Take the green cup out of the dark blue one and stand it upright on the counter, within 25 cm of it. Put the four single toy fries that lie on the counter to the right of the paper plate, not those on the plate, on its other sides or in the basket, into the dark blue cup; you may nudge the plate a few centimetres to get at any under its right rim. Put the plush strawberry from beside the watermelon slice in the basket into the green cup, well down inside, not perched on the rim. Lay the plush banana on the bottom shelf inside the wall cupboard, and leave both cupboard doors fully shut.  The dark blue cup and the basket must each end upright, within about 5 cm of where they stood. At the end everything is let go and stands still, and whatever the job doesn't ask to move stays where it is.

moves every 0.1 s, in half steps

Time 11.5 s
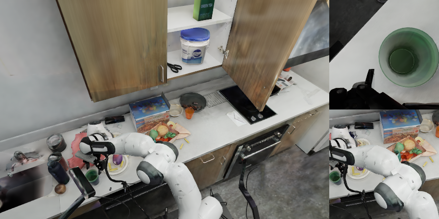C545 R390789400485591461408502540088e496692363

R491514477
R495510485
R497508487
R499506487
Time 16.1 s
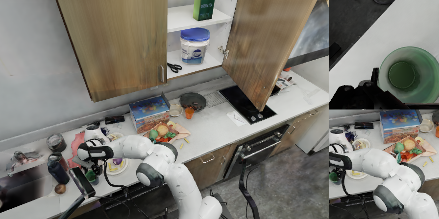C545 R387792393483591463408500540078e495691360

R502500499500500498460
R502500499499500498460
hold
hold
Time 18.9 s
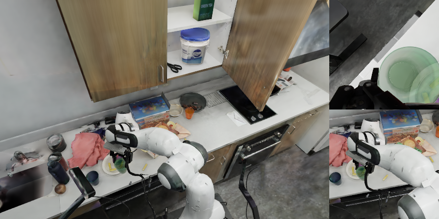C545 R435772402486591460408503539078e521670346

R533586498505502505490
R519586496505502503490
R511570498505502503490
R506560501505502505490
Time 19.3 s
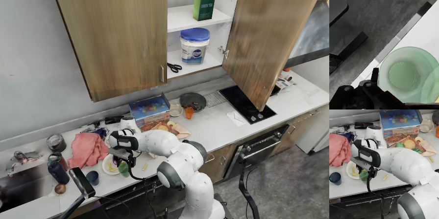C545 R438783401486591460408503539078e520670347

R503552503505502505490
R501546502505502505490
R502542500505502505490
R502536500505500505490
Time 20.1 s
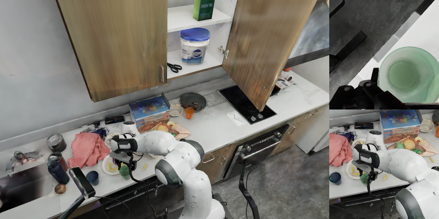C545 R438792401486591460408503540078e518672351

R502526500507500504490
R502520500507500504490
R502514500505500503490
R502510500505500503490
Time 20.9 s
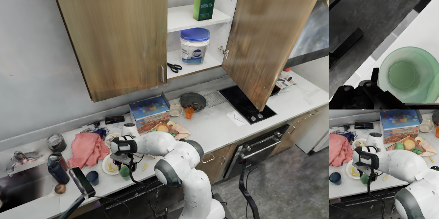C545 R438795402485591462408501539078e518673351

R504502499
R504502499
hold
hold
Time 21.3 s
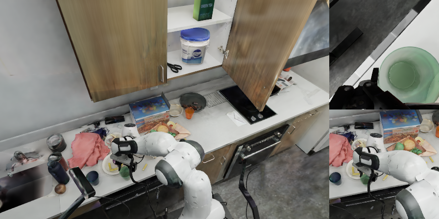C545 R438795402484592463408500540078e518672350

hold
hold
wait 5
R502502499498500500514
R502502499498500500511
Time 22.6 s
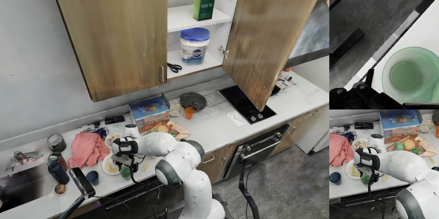C545 R440796401485591462408501540088e518672351

R490492506
R493492504
R493492504
R495496503
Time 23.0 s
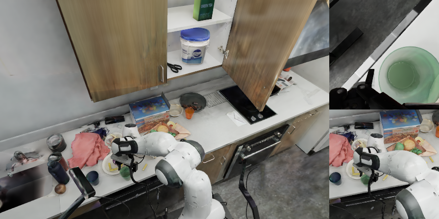C545 R439796402484592463408500540088e518672350

R498498500
R517466516505500497500
R533434533510502494500
R560424541524502487500
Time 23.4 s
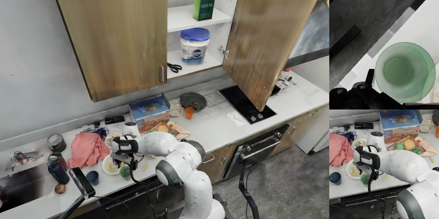C545 R439792405483593466408498540088e520671349

R583424540534502479500
R596450529541504475460
R602478520546506472460
R599514517549506475460
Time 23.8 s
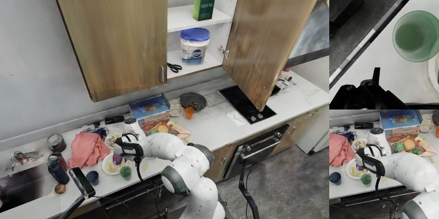C545 R450784413493599486408500540070e525667341

R593540516549506477460
R579556512546504478465
R564558509540504481475
R550552506534504485484
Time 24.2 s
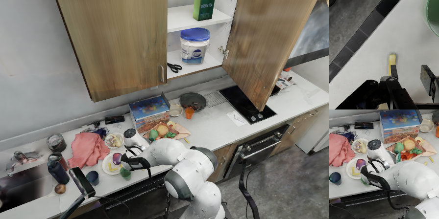C545 R461792416505600508409501541033e527665336

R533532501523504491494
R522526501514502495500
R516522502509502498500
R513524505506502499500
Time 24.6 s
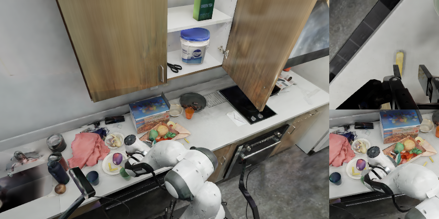C545 R463796416507599514409501541029e527665336

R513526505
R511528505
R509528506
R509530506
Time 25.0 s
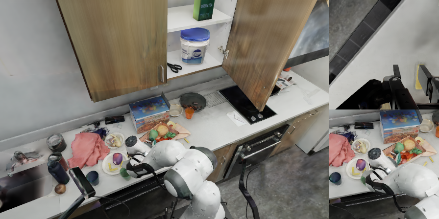C545 R464798417507599514409500542029e527666338

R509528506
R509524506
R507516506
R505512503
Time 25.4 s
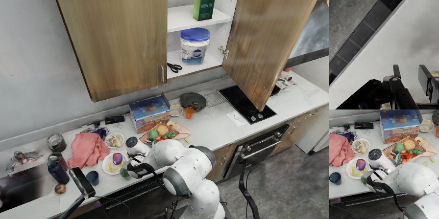C545 R465801417507599514409500542029e526666339

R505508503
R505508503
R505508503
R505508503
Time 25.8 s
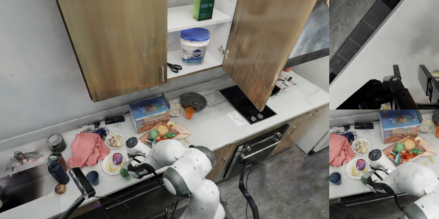C545 R465801417507599515409500542029e526666339

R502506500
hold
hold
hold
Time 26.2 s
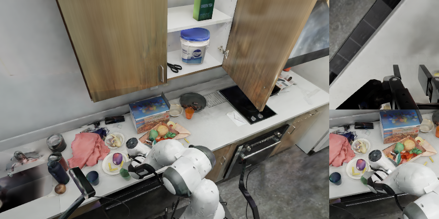C545 R465802417507598516409500542029e526666340

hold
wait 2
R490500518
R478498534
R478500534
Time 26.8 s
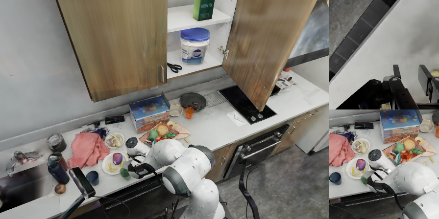C545 R465801418507598516409500542029e526666340

R472502541500498500500
R472504541
R472504541499496498500
R480502532
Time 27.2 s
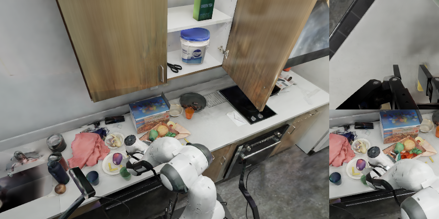C545 R461801424506598517409498542029e523668344

R483502527497496497500
R486500523497496495500
R488500524497496495500
R489498522497496495500
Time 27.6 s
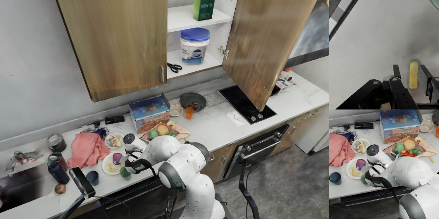C545 R459802427505598518409497542029e522669346

R491500520495496495500
R491498520495494495500
R494498517495494495500
R497498514495494495500
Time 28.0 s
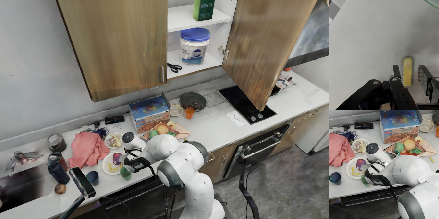C545 R457802429505598518409497542029e521670348

R500498508495496495500
R501498504495496495500
R503498503495496495500
R504498501495496495500
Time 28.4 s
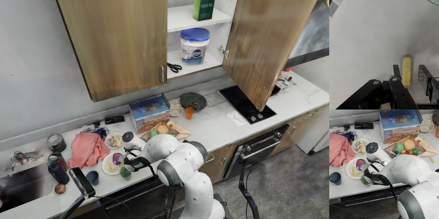C545 R457802430506598517409498541029e520671349

R501498502497496495500
hold
hold
R497500497
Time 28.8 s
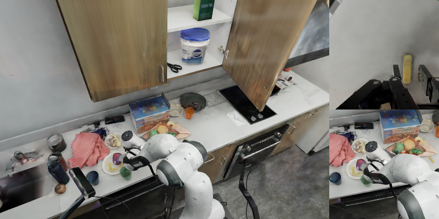C545 R457802431507598517408500540029e520671349

R497500495
R499500496
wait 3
R499506498
R498512500
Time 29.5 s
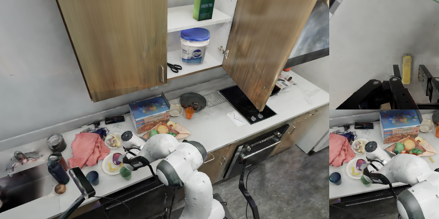C545 R457802430507598516408500540029e520671349

R498516500498500501500
R498520501
R495522505500498502500
R494522507
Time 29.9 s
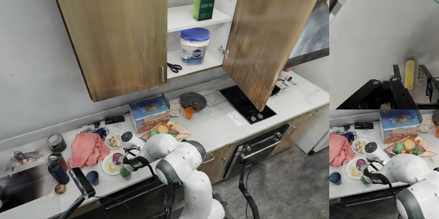C545 R457804430508599515408502540029e519672350

R491522510
R491522512503496505500
R490520514503496505500
R492518515503496505500
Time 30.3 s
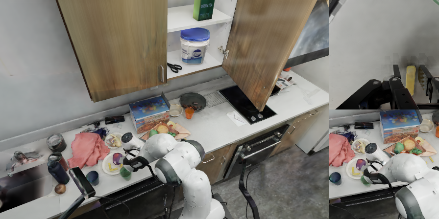C545 R457807429508599514408502539029e518673352

R494516515503496503500
R494514517505498503500
R496512518505498503500
R496512518505498503500
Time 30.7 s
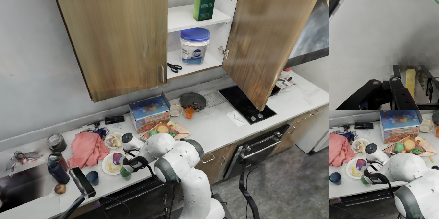C545 R457809429508599513408502539029e518674353

R496510518505498503500
R496510518505498503500
R496510518505498503500
R496510516507498504500
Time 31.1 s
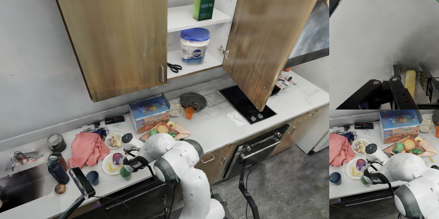C545 R457810430508599513408502539029e517674354

R496510516507498504500
R498510516505498503500
R499510514505498503500
R497510514505498503500
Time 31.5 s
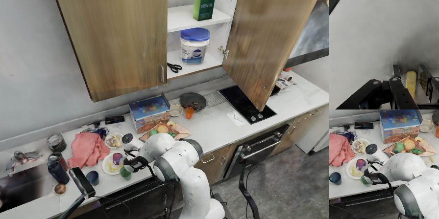C545 R457811430508599513408502539029e517674354

R497510514505498503500
R497512514505498503500
R497512514505498503500
R497514514505498503500
R497516514505498503500
R497518514505498503500
R497520514505498503500
R500500500500500500500
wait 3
R500500500500500500470
R500500500500500500470
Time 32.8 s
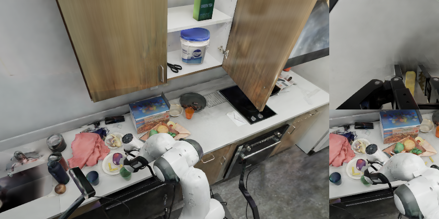C545 R456811430508599513408502538021e517674354

R500500500500500500473
R500502500500500500483
R500500500500500500488
R500500500500500500488
R500500500500500500488
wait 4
R502456484
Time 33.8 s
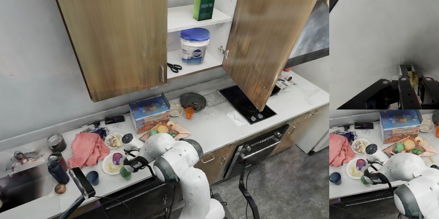C545 R456811430508599513408502538012e517674353

R503410470504498501490
R489370452503498503490
R477346439
R461364431490498508490
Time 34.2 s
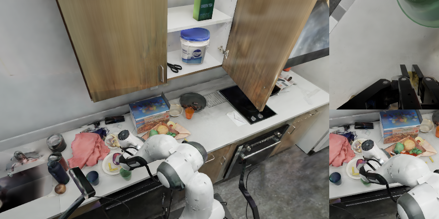C545 R453798426507599514408501538012e520670347

R447394430479498511490
R436430442472498514490
R428456458472500514490
R421472469473500512490
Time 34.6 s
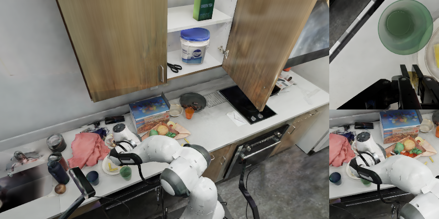C545 R443783415500600500407500538012e522667341

R414480474473500512490
R407484474473500512490
R405486476473500512490
R403484477473500512490
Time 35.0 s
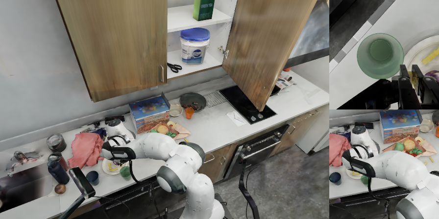C545 R432780409495599488407500538012e519669344

R402482479471500510490
R402482479471500510490
R402482479471500512490
R402482481473500512490
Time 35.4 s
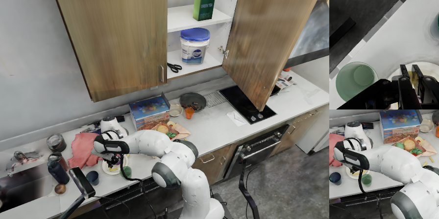C545 R416777403489595472407500537011e513675351

R402482481473502512490
R402482481475502511490
R404484481475502509490
R429490489482502506490
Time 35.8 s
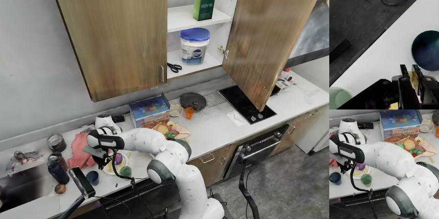C545 R403774398484590460407499536011e508680357

R434494493485504505490
R440496494485506505490
R442496493485506505490
R452498495487506501490
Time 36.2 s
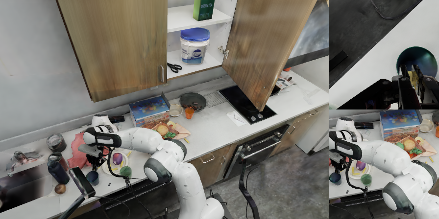C545 R396773395481586453406498535011e504685361

R459506499487506501490
R467512500490508500490
R471516501490508500490
R475516500492508498490
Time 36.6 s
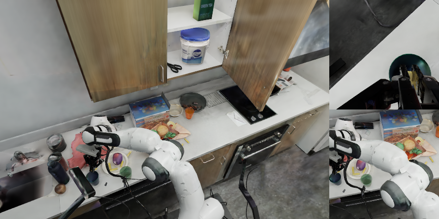C545 R392775394479583449406499535011e501688363

R477514501492506498490
R477512501494506499490
R479512501494506499490
R483510502494506499490
